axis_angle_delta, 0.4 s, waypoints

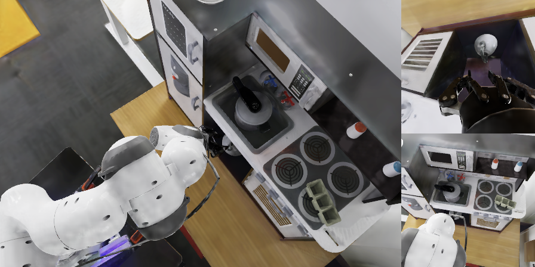R 603 -112 -188, 60 -41 -69, 40 90 -18, 54. Camera 269 -296 1056, 23 21 -95, 67 -74 0

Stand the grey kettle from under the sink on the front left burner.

position: 1.1 1.2 -4.8; rotation: -0.41 -0.91 0.03 10.4; gripper: 5.3
